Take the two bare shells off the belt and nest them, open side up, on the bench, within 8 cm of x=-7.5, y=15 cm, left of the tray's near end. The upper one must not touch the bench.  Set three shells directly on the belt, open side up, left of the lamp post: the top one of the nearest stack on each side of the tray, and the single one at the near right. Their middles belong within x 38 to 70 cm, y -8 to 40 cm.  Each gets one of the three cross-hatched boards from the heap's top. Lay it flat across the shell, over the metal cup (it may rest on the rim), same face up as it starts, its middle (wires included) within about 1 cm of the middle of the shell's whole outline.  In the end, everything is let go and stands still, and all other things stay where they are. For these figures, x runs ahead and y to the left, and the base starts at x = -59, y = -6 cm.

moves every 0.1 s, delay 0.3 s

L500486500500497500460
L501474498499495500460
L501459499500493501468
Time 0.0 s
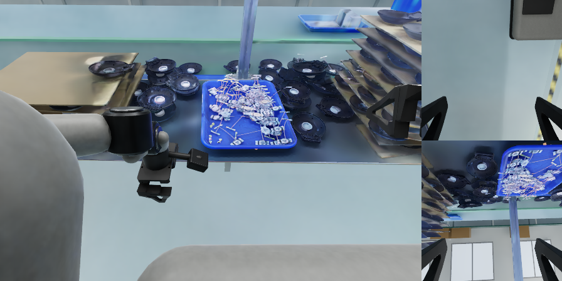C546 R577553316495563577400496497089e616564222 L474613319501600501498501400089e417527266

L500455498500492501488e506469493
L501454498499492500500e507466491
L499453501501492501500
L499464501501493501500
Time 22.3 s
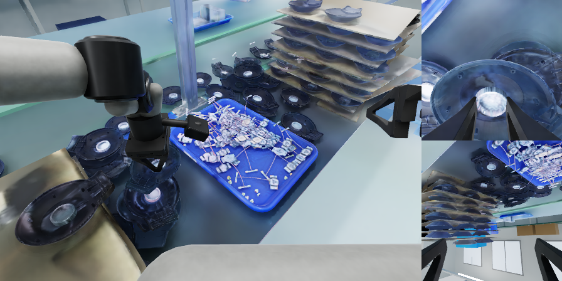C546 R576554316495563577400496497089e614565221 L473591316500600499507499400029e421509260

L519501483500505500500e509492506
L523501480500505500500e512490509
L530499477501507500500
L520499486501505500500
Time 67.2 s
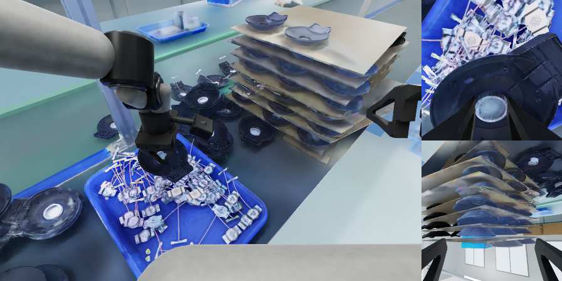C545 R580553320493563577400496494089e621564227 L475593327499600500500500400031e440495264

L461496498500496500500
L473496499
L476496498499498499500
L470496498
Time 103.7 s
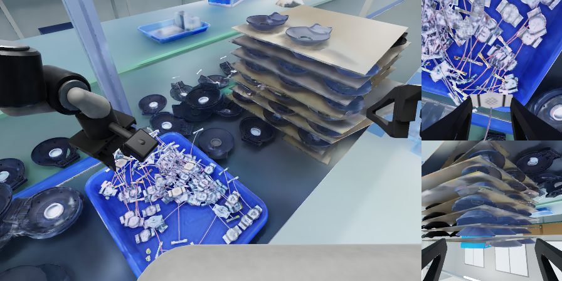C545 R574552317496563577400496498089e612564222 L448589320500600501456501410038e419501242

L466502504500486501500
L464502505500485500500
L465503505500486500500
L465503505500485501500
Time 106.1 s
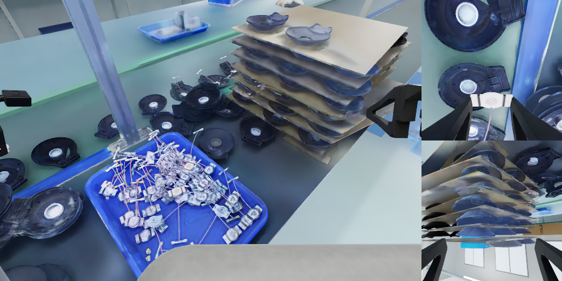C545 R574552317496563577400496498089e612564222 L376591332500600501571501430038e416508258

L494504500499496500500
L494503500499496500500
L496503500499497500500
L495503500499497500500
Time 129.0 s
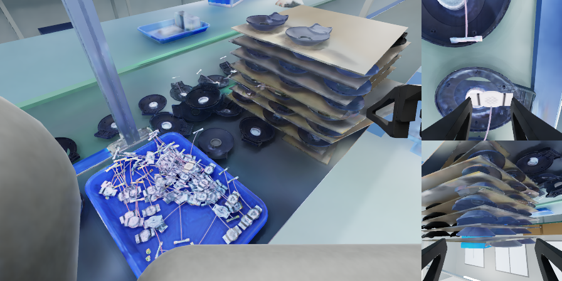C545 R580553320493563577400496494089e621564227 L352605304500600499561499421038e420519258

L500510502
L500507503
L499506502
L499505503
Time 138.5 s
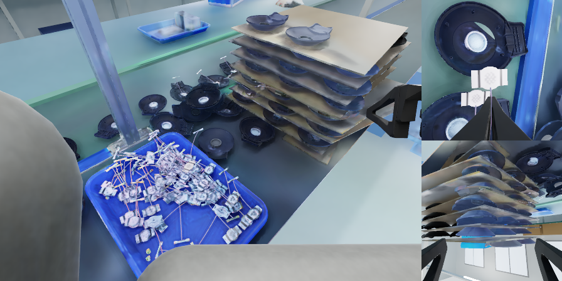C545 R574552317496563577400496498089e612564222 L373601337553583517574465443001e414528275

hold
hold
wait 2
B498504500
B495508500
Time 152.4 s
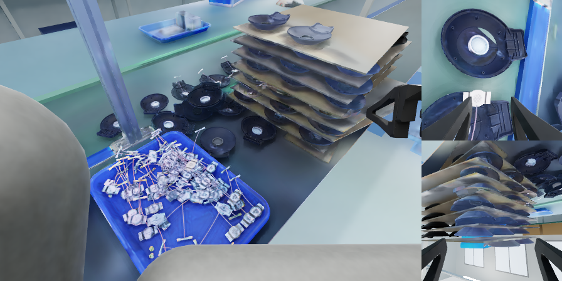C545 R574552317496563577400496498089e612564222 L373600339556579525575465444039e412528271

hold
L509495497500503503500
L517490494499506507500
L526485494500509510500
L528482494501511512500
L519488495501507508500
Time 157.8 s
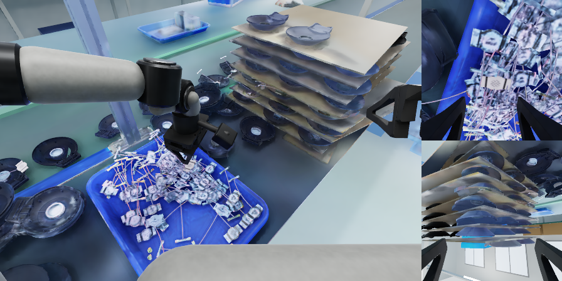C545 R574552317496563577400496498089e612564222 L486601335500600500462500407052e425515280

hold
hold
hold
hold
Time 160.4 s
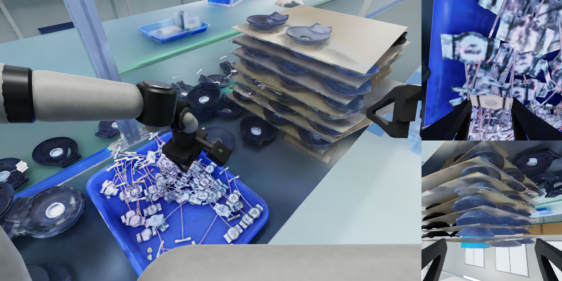C545 R574552317496563577400496498089e612564222 L484610334499600501452500412039e424519281

L501502498499500500495
L500502498499500500505
L501502498
L501502498
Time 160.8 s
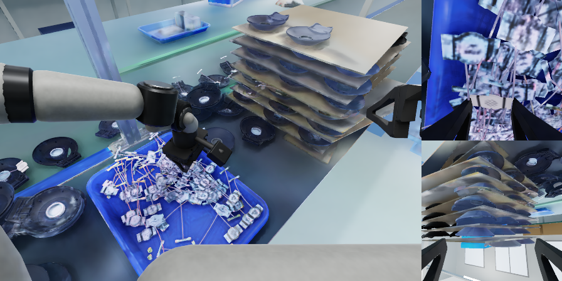C545 R574552317496563577400496498089e612564222 L484610334499600501452500413038e424518281

L501502498
L500502498
L500501498
L500502498
L500502498
L500501498
L500501498
L500502498
L500502498
L500492498
L500482499
L501470500
L500461501
L500463501
L500470499
L501483498
L501492498
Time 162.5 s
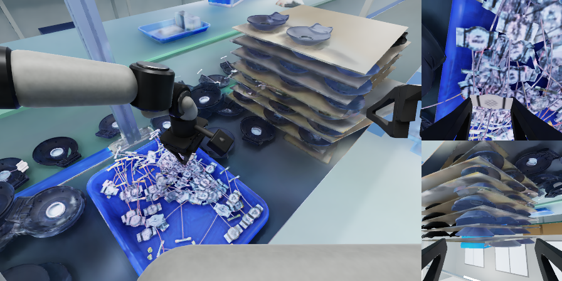C545 R574552317496563577400496498089e612564222 L484599334499600501452500412038e424514278

L501497497
L501498496
L501498497
L501498497
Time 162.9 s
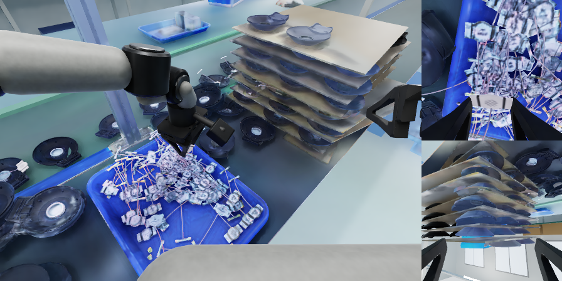C545 R574552317496563577400496498089e612564222 L484595335499600501452501412038e424511276

L501498499
L501498499
hold
hold
hold
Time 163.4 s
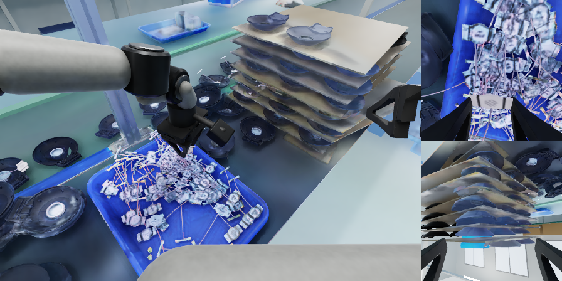C545 R574552317496563577400496498089e612564222 L484595334499600500452500413038e423511276

hold
L489492499500497500500
L478485497500494500500
L467488497501491500500
L463496495501489500500
L462501494500489500500
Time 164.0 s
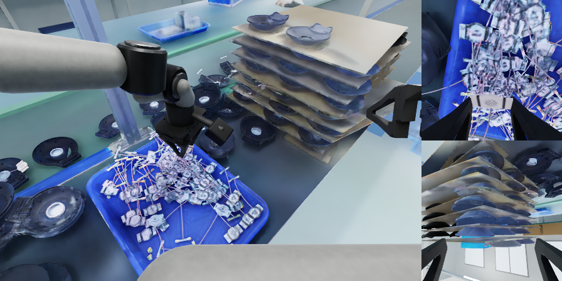C545 R574552317496563577400496498089e612564222 L482593333500600499453499412038e422510274

L476502495500493500500
L476501496501493500500
L471501495501491500500
L462501494501489500500
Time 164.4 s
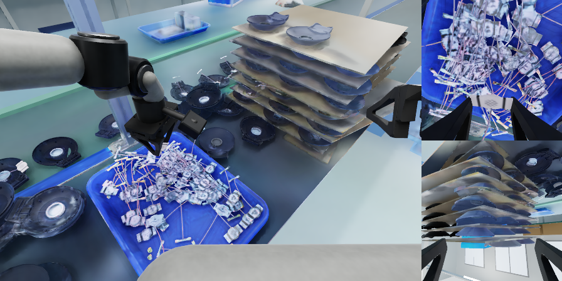C545 R574552317496563577400496498089e612564222 L467590331499600499467499406038e418507262

L475501497501493500500
L474501497501492500500
L470502496501491499500
L461502494501489500500
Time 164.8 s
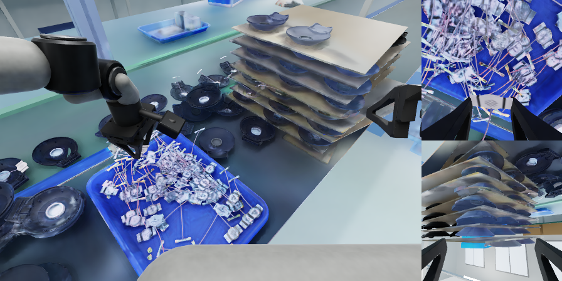C545 R574552317496563577400496498089e612564222 L456590329499600499477499403038e417506255

L473502497500492500500
L476503497500493500500
L471502496500491500500
L461502496501488500500
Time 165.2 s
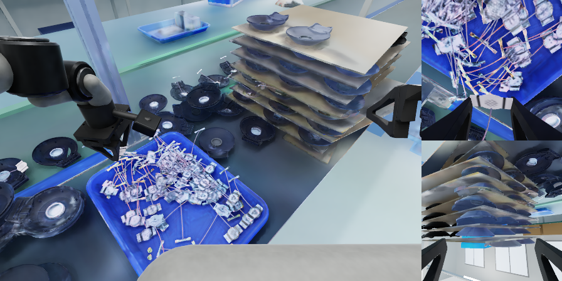C545 R574552317496563577400496498089e612564222 L445589327499600500488500401038e416505249

L473503497501492500500
L475504501500492500500
L470504504500490500500
L462504505500487500500
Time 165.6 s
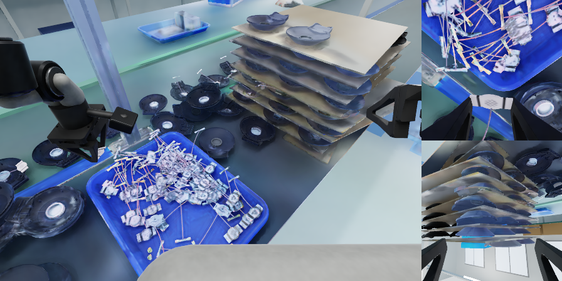C545 R574552317496563577400496498089e612564222 L432589326499600500501500400038e415504244

L477502504501492500500
L477503509501490500500
L473504514500485500500
L476504512500487501500
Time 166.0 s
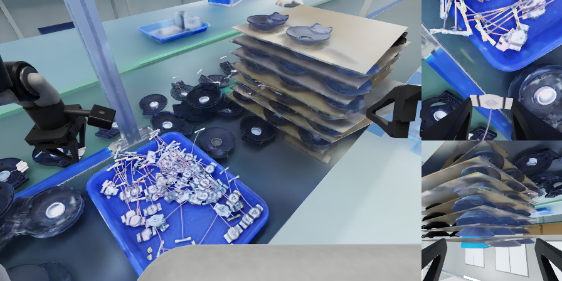C545 R574552317496563577400496498089e612564222 L421590327500600499514499401038e415505244

L483505512500487501500
L482505517500484500500
L476504523501481501500
L479506524500481501500
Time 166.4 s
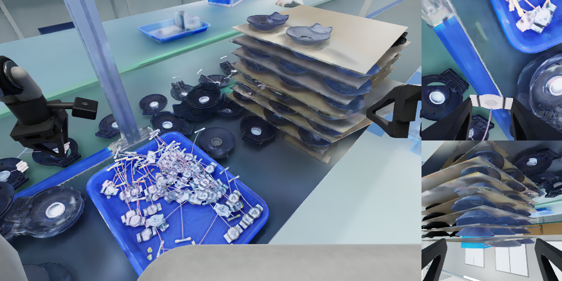C545 R574552317496563577400496498089e612564222 L414590331501600499529499404038e415506248

L483507527500481501500
L485507527500482501500
L492507517500489500500
L494507514500491500500
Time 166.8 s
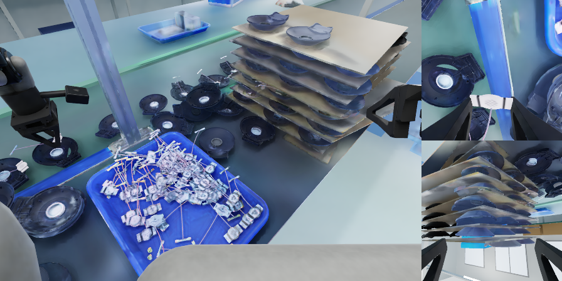C545 R574552317496563577400496498089e612564222 L404590341501600500556500417038e415509257

L492506515500490501500
L491504516500491501500
L495505512499493501500
L496505508499494501500
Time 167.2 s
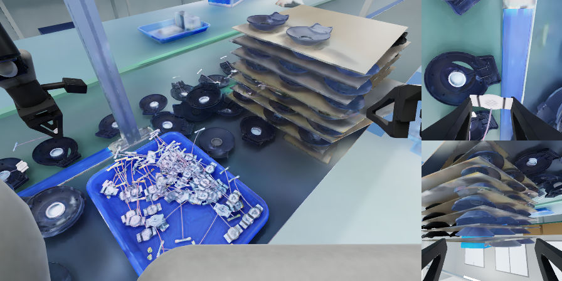C545 R574552317496563577400496498089e612564222 L401591347501600500567499426038e416512265

L496505506499496501500
L496504505499496501500
L496504504499496501500
L497503504499496500500
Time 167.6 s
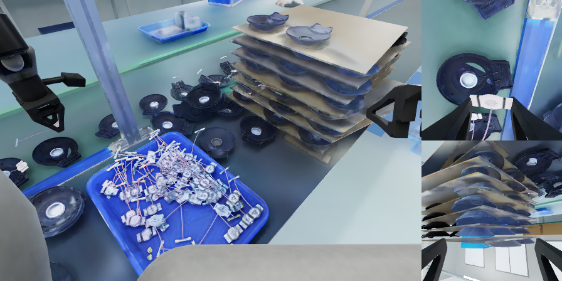C545 R574552317496563577400496498089e612564222 L399592353501600501574500432038e417514271

L497504503499497500500
L497504503499497501500
L497504502499497501500
L498503501
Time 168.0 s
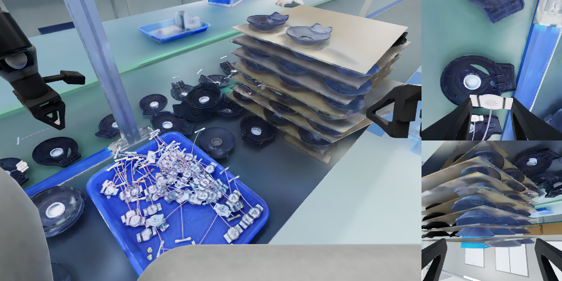C545 R574552317496563577400496498089e612564222 L398592354501600501576500435038e418515273

L498503499
L498503499
L498503499
L499502499
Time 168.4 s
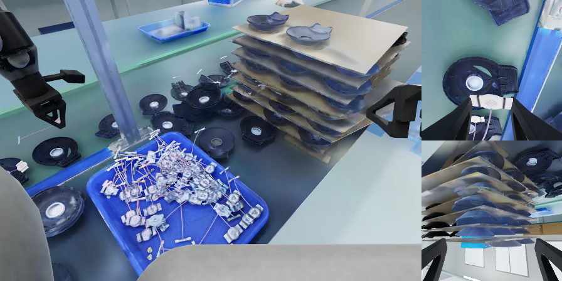C545 R574552317496563577400496498089e612564222 L398592356501600501578500437038e418516275

hold
hold
hold
L499514503501499502500
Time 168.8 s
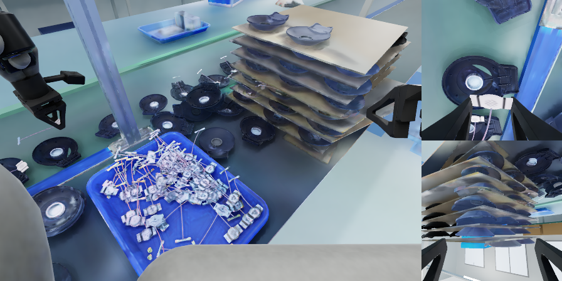C545 R574552317496563577400496498089e612564222 L397593355500600501578500438038e418518275

L498527507502499503500
L500523505
L502521504501501501500
L499517507503501503500
L499519507503500503500
L501514502
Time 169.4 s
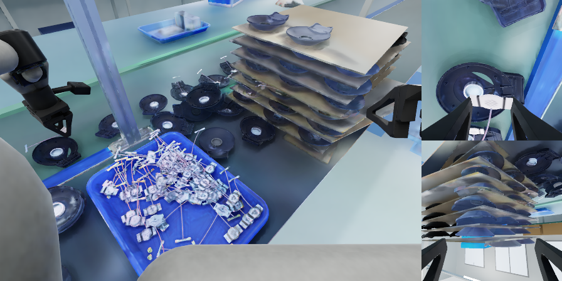C545 R574552317496563577400496498089e612564222 L397601357497600501579503438038e418521277

L501510503
L500509504
L500509504
L502510502
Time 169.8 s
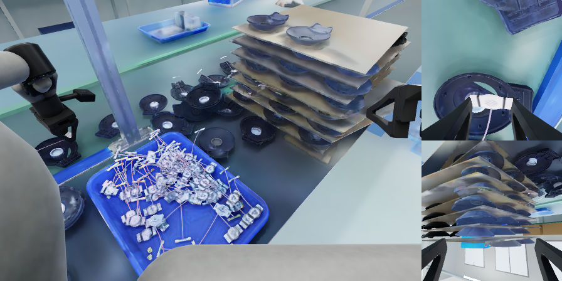C545 R574552317496563577400496498089e612564222 L396607357495600502579506439038e418524279

L501507503
L501505504
L501505503
L501505503
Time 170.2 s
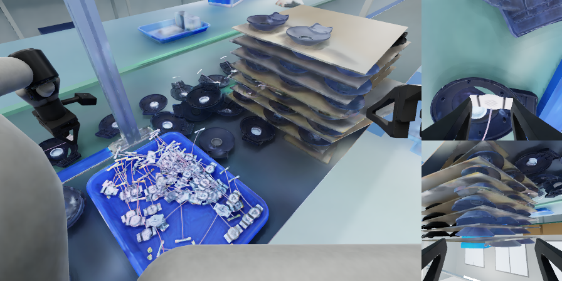C545 R574552317496563577400496498089e612564222 L396610358494600503579506439038e419526280

L501504503
L501503503
L501503503
L501502503502501500515
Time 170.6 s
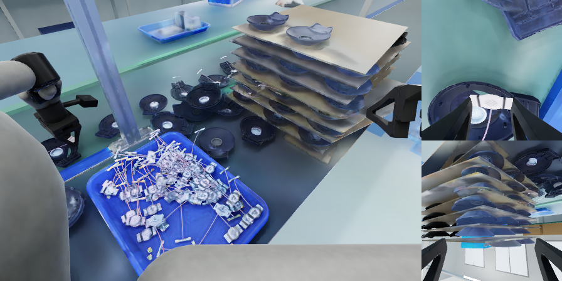C545 R574552317496563577400496498089e612564222 L396612358494600503579506439038e419527280

L501501503502501500515
L500500503501501500510
L501499503
L501499502
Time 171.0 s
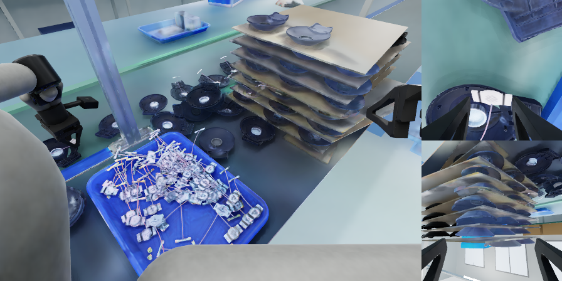C545 R574552317496563577400496498089e612564222 L396613358494600503579506439047e419527280

L501499502
hold
hold
hold
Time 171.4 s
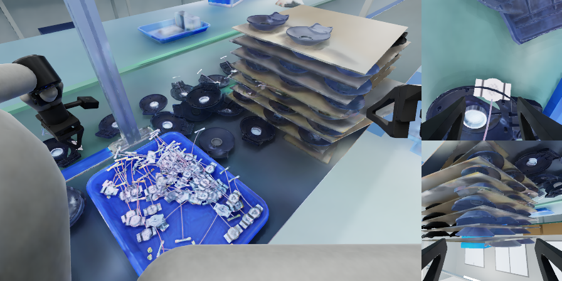C545 R574552317496563577400496498089e612564222 L396613358495600503579506439052e419527280

hold
L498499499496502502500
L498498497492503503500
L500496496489505504500
L501496496488506504500
L501497497490505503500
L501498498492504503500
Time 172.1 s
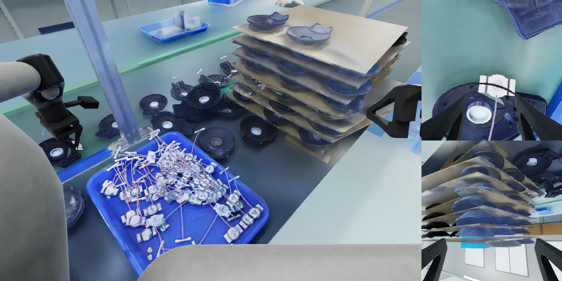C545 R574552317496563577400496498089e612564222 L395612358491600498576506436052e420527282

L501499498495502501495
L502500499498500500495
L501500499499500500490
L500500498499500500490
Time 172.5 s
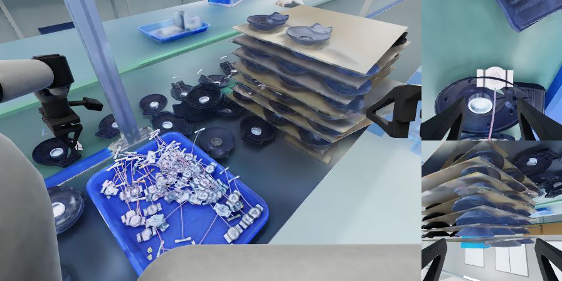C545 R574552317496563577400496498089e612564222 L394611357485598487572502431051e424527286

L500499498499499500490
L500499498499499500490
L500500499499500500490
L500501499499500500490
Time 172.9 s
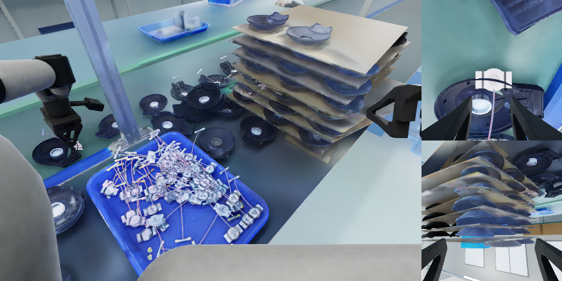C545 R574552317496563577400496498089e612564222 L395611357485598486572501430036e424527287

L500501499500500500490
L500500499500500500490
L500500499500500500490
L500500500500500500492
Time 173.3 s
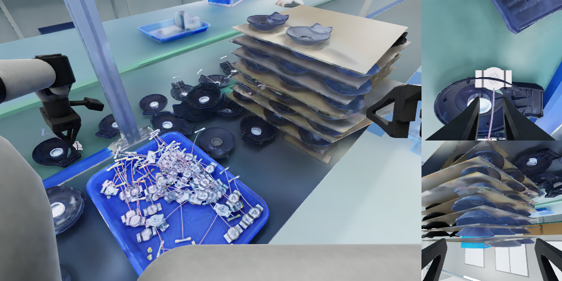C545 R574552317496563577400496498089e612564222 L395611357485598486572500431019e425527287

L500500501500500500495
L500500500500500500495
hold
hold
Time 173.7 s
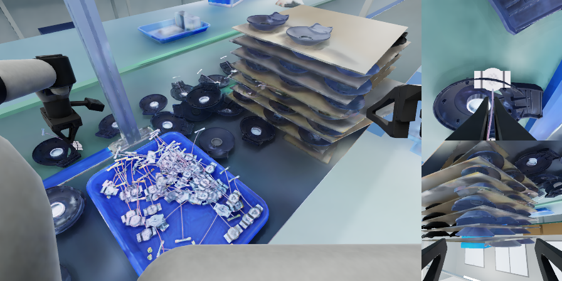C545 R574552317496563577400496498089e612564222 L395611357485598485572500430004e425527287

hold
hold
L498496498500500500505
L496492495
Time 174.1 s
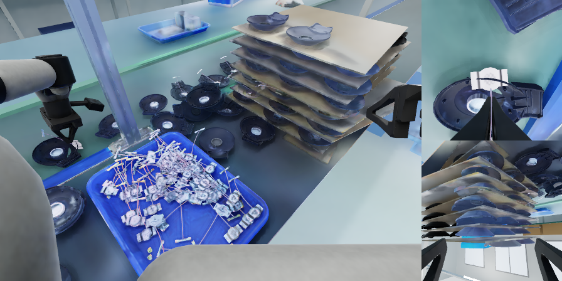C545 R574552317496563577400496498089e612564222 L395611357485598485572500430001e424527287

L495488493
L494487493
L494485494
L495482495
L497488497
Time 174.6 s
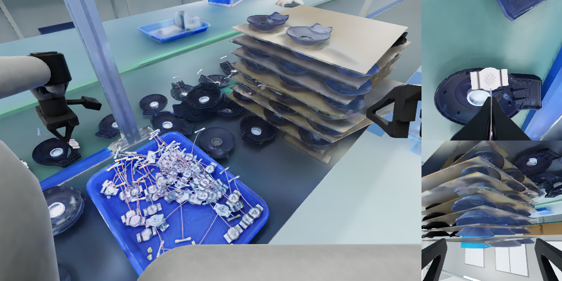C545 R574552317496563577400496498089e612564222 L394608356485598486571501430001e423525285

L499495499
hold
hold
hold
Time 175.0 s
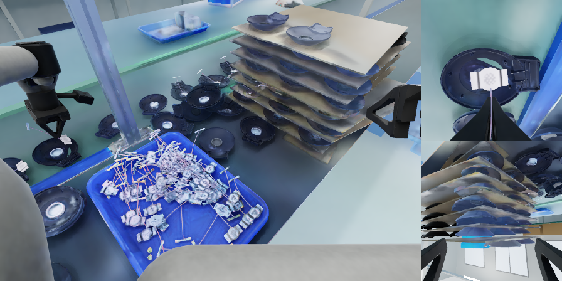C545 R574552317496563577400496498089e612564222 L391603354485598486572502431001e422522283

L501501499503497496500
L500501499507493492500
L495501500510490490500
L492501500511488490500
L493502499511488490500
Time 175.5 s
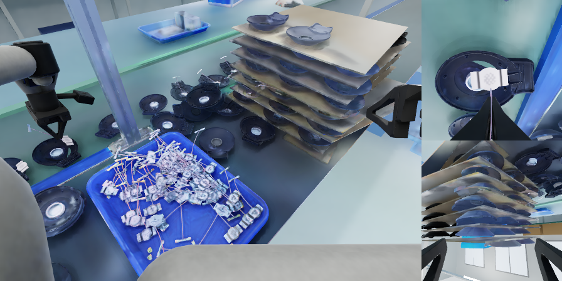C545 R574552317496563577400496498089e612564222 L393603354490599487574499432001e422522282

L495503499511489490500
L494502500511489490500
L493501500511488490500
L493501499511488489500
